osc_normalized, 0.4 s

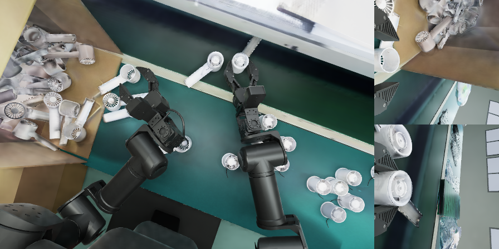R 587 -36 37, 85 41 -33, 43 -90 -2, 56. L 387 280 109, 46 79 -39, 88 -45 14, 70. Camera 266 32 758, 7 4 -100, 36 -93 -1

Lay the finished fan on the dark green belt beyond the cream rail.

[-0.002, 0.006, -0.056, 0.000, 0.000, 0.000, 0.71, 0.007, 0.023, -0.058, -0.004, -0.008, 0.053, -0.31]
